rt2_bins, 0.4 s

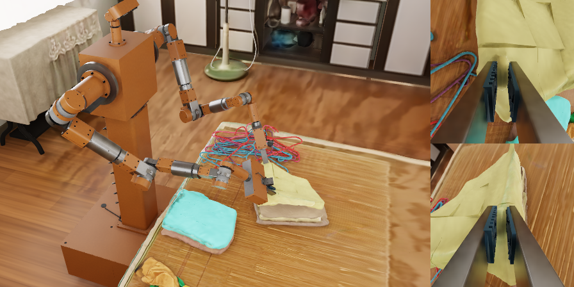R 658 -51 187, 50 53 -69, 36 -85 -39, 9. L 578 152 179, 37 -25 -90, 28 -89 36, 9. Camera 915 -1411 1350, -28 78 -56, 94 34 0

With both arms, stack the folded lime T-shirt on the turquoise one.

0 73 94 158 137 125 108 255 90 97 161 128 120 107 255
